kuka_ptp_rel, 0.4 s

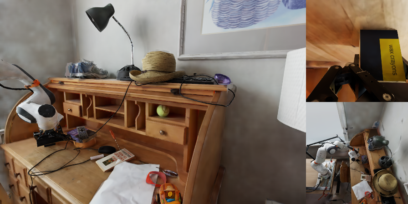R joints 59 40 -28 -115 113 135 -136, 524 415 48, 18 72 -67, -97 25 0, 61. Camera 228 -654 460, 77 61 -19, 62 -78 1

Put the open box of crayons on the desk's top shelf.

PTP_REL {A1 0.65, A2 -2.74, A3 -0.62, A4 -1.21, A5 -2.10, A6 0.85, A7 1.67}
GRIP(21.9)
